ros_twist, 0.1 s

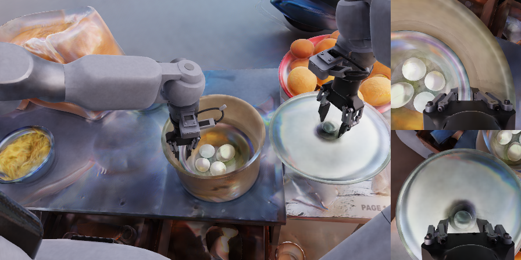R 479 -375 236, -2 3 -100, 82 57 0, 55. L 477 11 86, -7 19 -98, -30 93 20, 22. Camera 1 -205 856, 59 19 -78, 12 -98 -15

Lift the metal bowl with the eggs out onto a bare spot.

right_twist: {linear: {x: 0.000, y: 0.000, z: 0.000}, angular: {x: 0.00, y: 0.00, z: 0.00}}
right_gripper: {position: 0.014}
left_twist: {linear: {x: 0.001, y: -0.004, z: 0.026}, angular: {x: -0.16, y: -0.04, z: 0.01}}
left_gripper: {position: 0.000}
